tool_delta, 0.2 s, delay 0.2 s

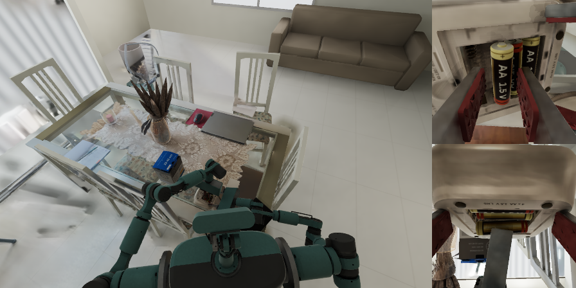R -50 1078 497, -83 44 33, -37 0 -93, 71. L -86 1063 514, -11 99 -11, 91 6 -42, 21. Camera 1130, -2 76 65, 100 3 0

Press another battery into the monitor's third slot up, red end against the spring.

R500500500500500500499 L498503488500500500494
